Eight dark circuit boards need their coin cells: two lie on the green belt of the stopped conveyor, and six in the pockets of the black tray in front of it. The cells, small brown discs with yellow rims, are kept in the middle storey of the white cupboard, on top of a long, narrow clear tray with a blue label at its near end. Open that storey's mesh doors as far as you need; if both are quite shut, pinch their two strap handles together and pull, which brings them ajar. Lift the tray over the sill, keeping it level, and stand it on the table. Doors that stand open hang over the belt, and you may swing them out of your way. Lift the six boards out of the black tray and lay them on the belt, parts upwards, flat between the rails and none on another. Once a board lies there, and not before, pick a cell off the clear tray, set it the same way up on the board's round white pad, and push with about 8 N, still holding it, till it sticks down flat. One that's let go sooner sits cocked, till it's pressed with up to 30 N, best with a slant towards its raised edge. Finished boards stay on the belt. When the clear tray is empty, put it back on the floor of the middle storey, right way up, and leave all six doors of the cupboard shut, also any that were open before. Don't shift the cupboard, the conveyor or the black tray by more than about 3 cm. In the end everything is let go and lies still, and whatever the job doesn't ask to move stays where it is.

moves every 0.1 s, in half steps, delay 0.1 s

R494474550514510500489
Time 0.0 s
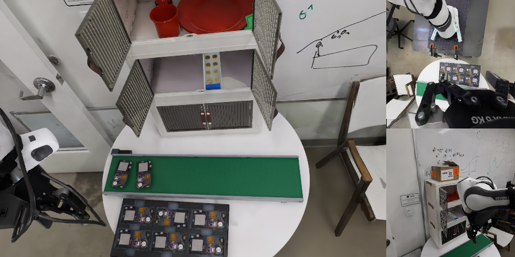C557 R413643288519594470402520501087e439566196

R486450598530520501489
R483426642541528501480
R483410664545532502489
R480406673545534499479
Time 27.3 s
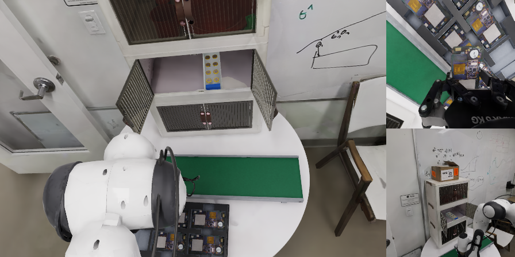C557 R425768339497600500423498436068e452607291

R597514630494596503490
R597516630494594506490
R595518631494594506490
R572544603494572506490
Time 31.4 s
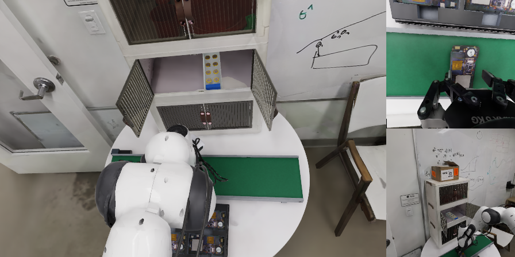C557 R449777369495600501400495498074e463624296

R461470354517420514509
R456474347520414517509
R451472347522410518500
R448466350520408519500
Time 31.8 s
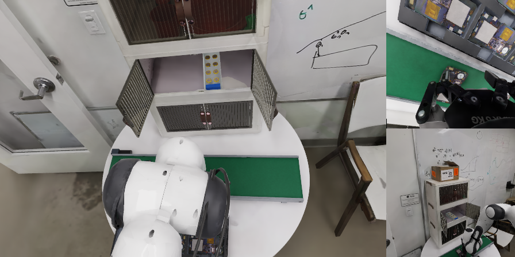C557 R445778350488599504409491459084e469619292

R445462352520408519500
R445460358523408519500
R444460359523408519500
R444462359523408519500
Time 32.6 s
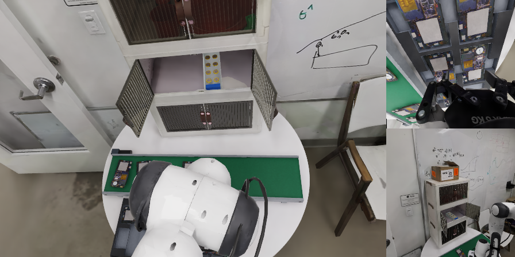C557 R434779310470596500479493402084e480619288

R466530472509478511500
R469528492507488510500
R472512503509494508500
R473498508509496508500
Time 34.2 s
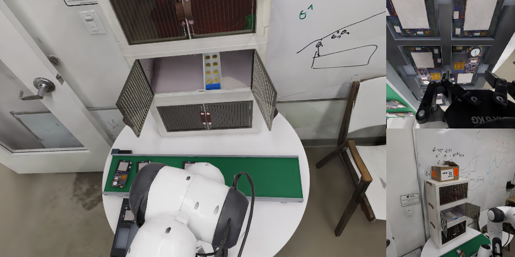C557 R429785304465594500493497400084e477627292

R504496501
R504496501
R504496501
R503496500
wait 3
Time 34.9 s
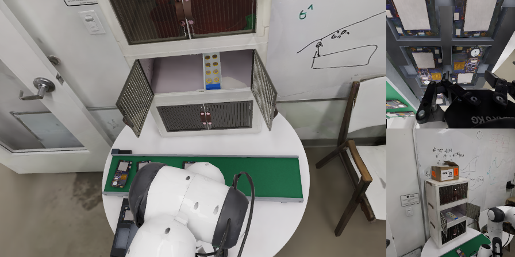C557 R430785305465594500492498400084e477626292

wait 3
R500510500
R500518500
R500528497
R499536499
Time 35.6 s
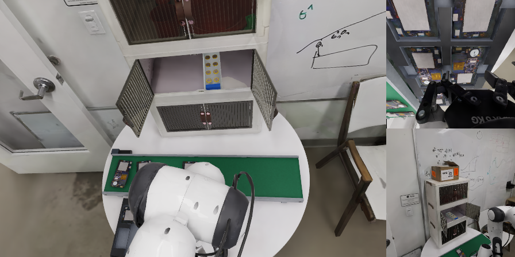C557 R430785304466594500492497400084e477626292

R496534499
R492532503
R490526507
R492524509
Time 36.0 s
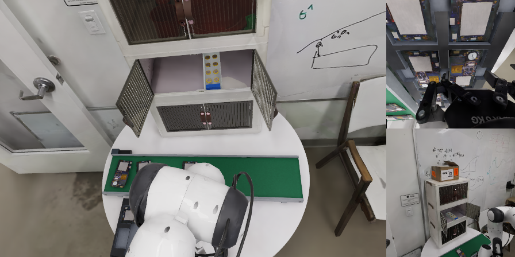C557 R431786303466594499492496400084e477627292

R492522509
R492522509
R490520507
R493516504
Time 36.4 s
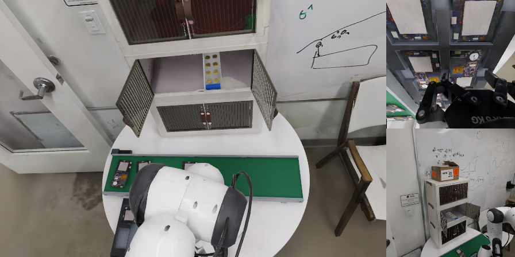C557 R430787303466594500493497400084e476628293

R497510503
R500504503
hold
R501496501
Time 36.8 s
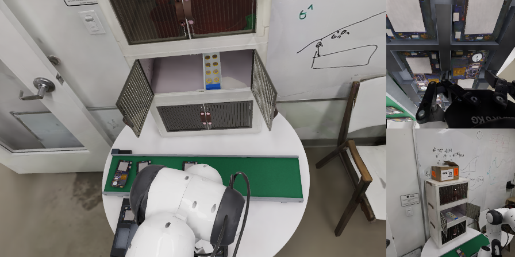C557 R429790304465594500493497400084e475631294

R503494500
R501494499
R501494499
R501494499
R501494499
R501494499
R501494499
R501494499500500500460
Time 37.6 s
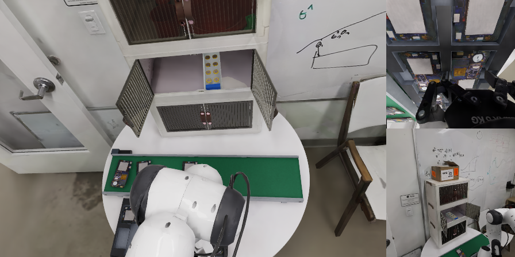C557 R430790304465594500492497400084e475631294

R500494497500500500460
R500496497500500500460
R500498494499500501470
R500462494497500500473
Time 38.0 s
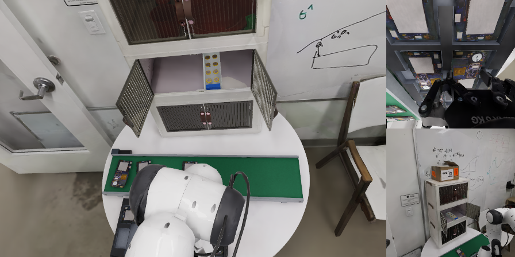C557 R430789305465594501492498400068e475630293

R501424496500500500473
R510392504500504500473
R519372510499506499490e560376430
R557394541497532497490
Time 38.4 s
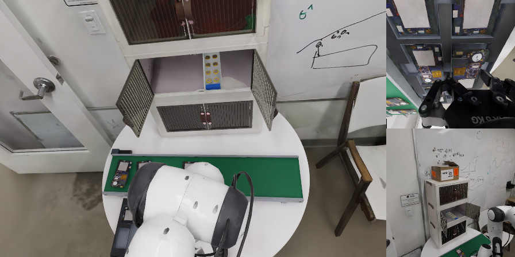C557 R429781305464593502490498400068e478624291

R596424571497554497490
R629458597497574497490
R639482612497586500490
R638496625496594501490
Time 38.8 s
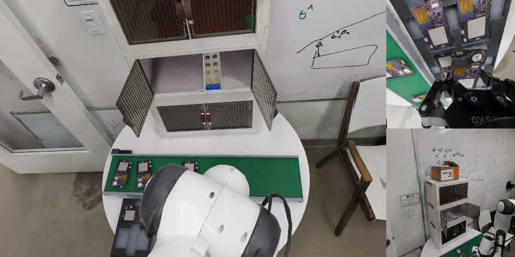C557 R442770316467594511465499406068e488613281

R637502638497596503490
R631506646497598503490
R630508651499598504490
R630514651499598504490
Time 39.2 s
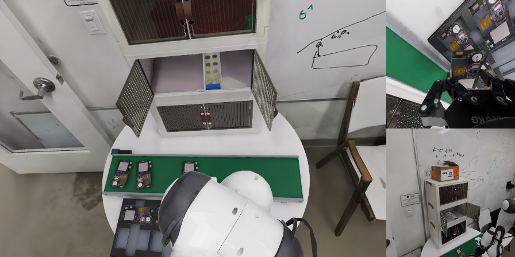C557 R465768333477594524425499434068e494613277

R630518651500598506490
R631522649499598504490
R634526649499596504490
R605550621499576501490
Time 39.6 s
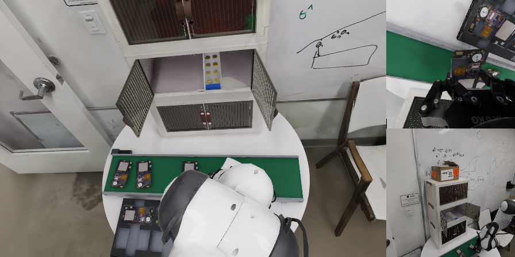C557 R486767353490594533403498477068e493615279

R578574595499558501490
R543586559499534501490
R522586535499520501490
R513568521499512501490
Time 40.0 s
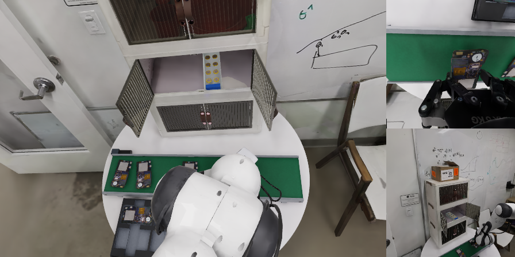C557 R496772365499594534400498504068e489622284

R513546515500508500490
R512530517500506500490
R512520517
R510516515
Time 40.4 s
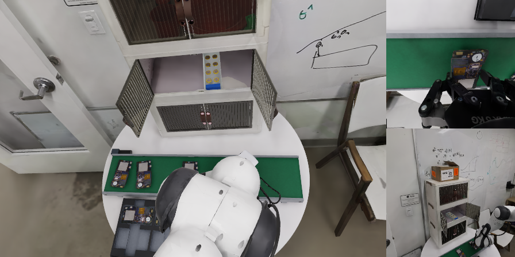C557 R497777365499594534400497506068e489627286

R507518513
R504518510
R503516506
R500512503
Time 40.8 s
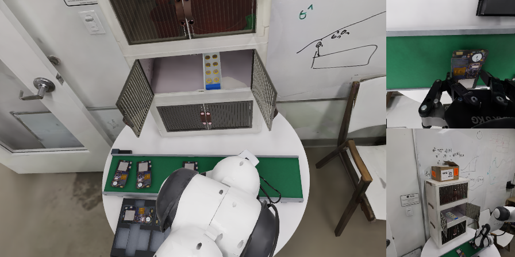C557 R498778367500594534400497508068e488629286

R501504501
hold
R501496499
R500496497
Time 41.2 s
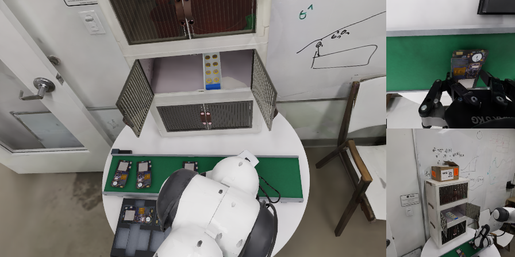C557 R498779368500594534400497509068e488630287

R499496496
R499496496
R499496496
R499496496
R499496496
R499496496
R500502494
R500510494
R498516493
R498522493
R499520496
R499518499
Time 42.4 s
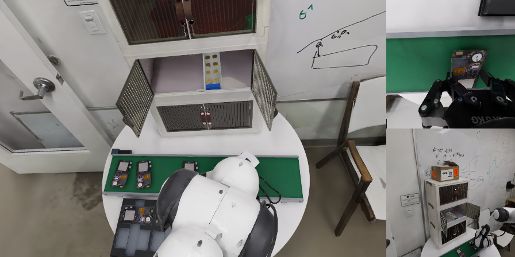C557 R498780367500594533400497509068e488631287

R499514501503500500514
R499510504503500500507
R500508506503500500507
R500508506
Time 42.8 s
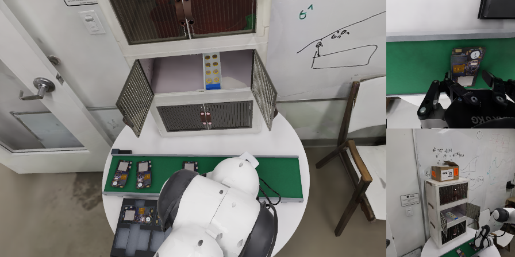C557 R498781366500595533400497509075e488631287

R500508506
R502508507
R502506507
R502504507
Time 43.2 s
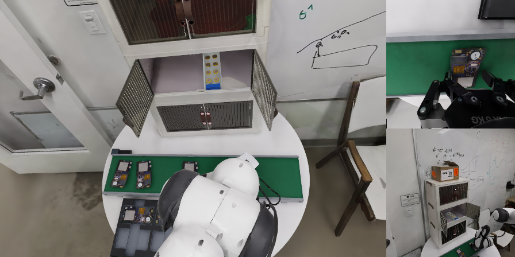C557 R498782366500594533400497509075e488632287

R501500504
hold
hold
hold
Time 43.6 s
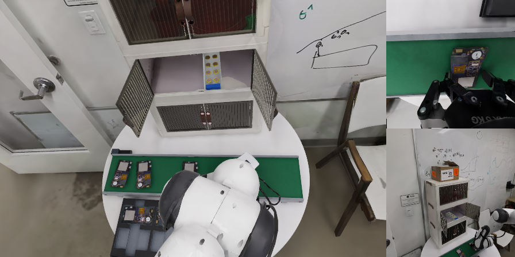C557 R498783367500594534400497509075e489633287

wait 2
R494462497500498500500
R490424496500496500500
R442420477497476497500
R392426454494456497500
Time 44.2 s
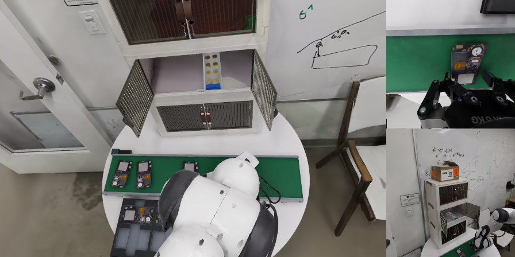C557 R498780368500594535400498507075e488631287

R348448430490438496500
R325470417489426495500
R319480414489422492509
R320484415490420490509
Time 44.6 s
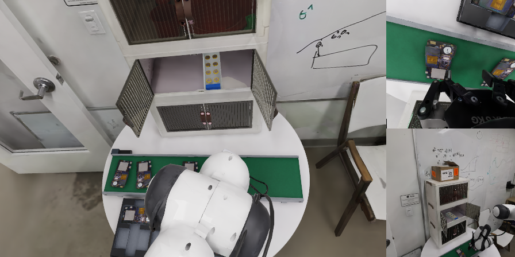C557 R477775362492595532402499478076e484623288

R326484418493420490500
R335484421494420489495
R342484422496420487500
R346484423494420486500
